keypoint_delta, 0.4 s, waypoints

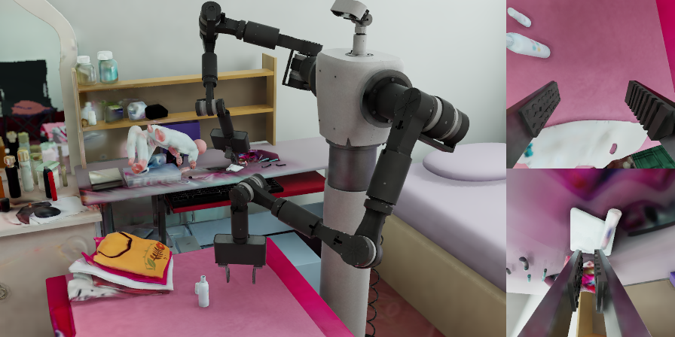R -72 755 2180, 16 88 45, -94 -1 34, 11. L -34 876 1466, 1 99 17, 100 0 -9, 70. Camera 1017, 0 34 94, 100 0 0

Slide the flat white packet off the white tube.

R502526507498500501506501499 L500500500505500499496500500
